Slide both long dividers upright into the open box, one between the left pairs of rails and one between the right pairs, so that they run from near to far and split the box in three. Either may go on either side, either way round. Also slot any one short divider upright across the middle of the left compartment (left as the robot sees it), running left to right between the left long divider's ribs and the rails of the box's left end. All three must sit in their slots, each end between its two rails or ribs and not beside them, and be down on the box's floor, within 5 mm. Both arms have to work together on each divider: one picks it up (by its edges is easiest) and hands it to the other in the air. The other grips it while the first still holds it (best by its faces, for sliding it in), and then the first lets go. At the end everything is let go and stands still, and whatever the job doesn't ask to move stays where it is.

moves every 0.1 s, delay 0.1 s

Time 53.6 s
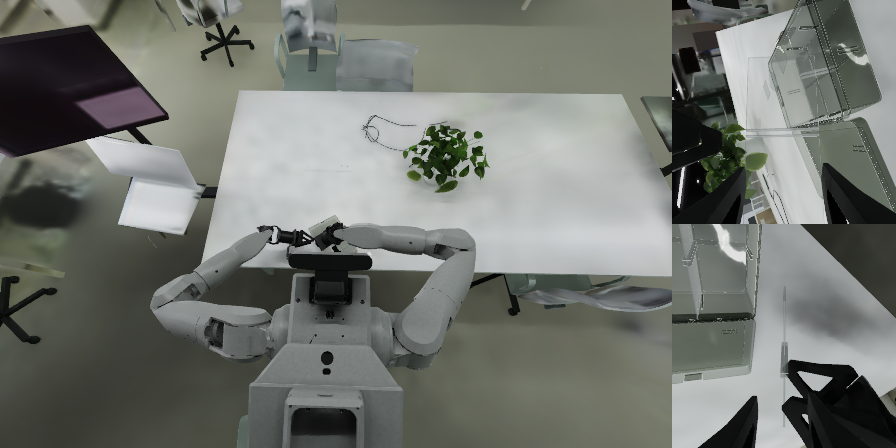C568 R476795347459590511425473440031e605739320 L469803352592539499461591513047e354748271

L500498500
L500498499
L500498499
hold
hold
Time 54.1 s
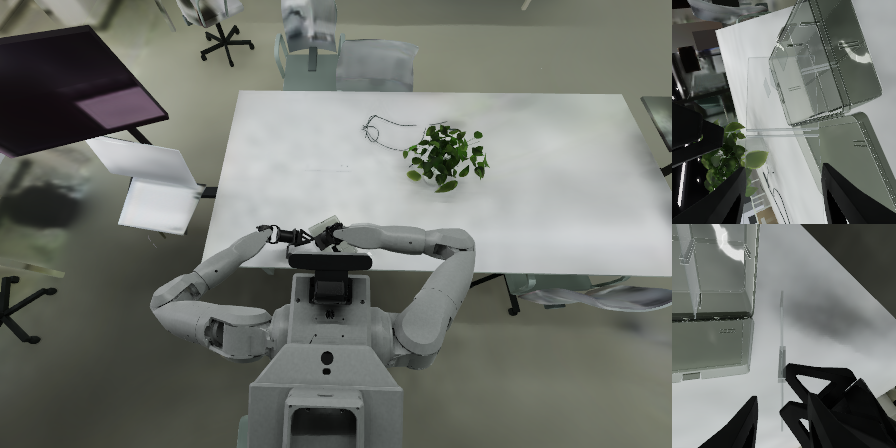C568 R476795346458590511425473439031e605739320 L469803352592540499461591513047e354748271

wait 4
R497507501
R495511501500500499500
R495513500
R495510499
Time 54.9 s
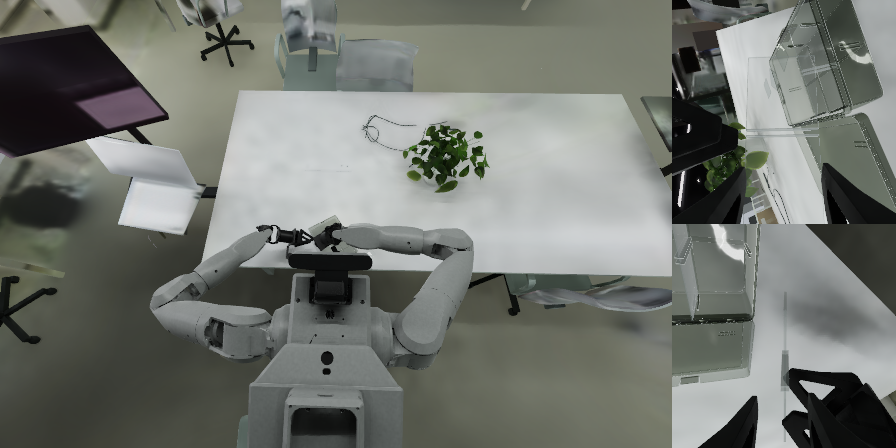C568 R474799347459591511425474439031e603741321 L469802352592539499461591513047e354748271

R496508501
R497507501500500499500
R497507500
R496506500
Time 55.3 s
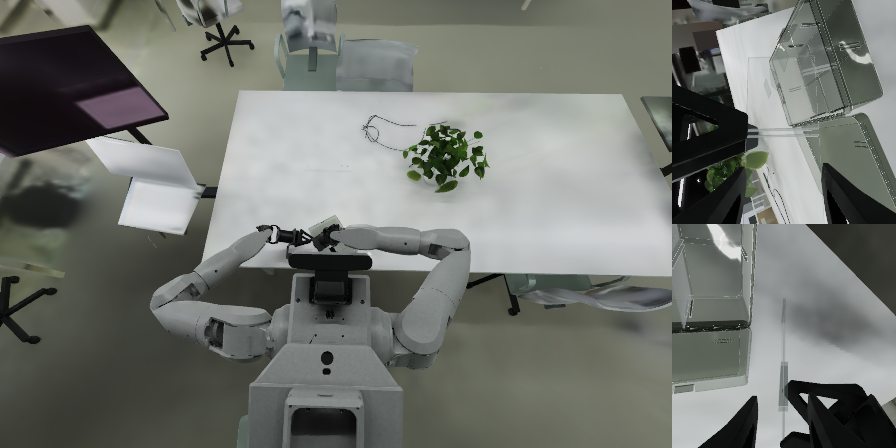C568 R473801347460591511425474439031e602742321 L469802352592539499461591513047e354748271

R497506501500500499500
R498504500
R499501500
hold
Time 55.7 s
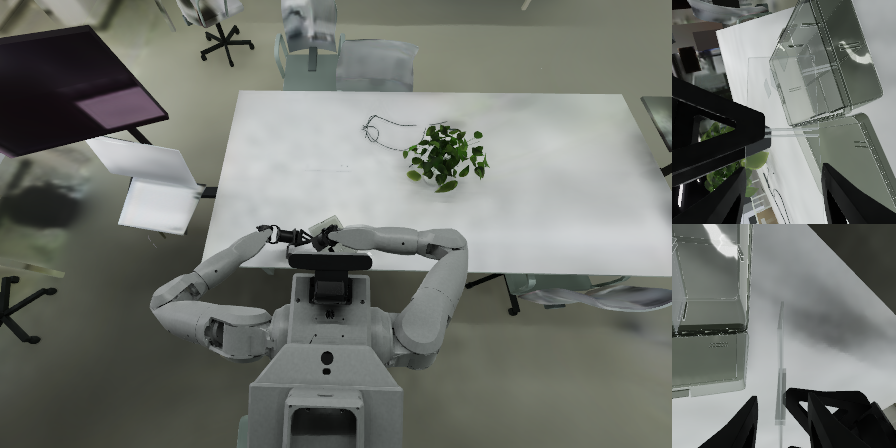C568 R472803347460591511425474439031e600743321 L469802352592539499461591513047e354748271

hold
hold
R501500500500500500469
R501500500500500500469
R501500500500500500481
